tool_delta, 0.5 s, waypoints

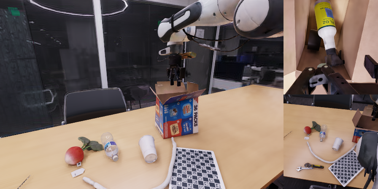R 194 184 788, 5 99 -9, 41 -11 -91, 61. Camera 501, -1 29 96, 100 2 0

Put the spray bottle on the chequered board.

R502492497500500496499
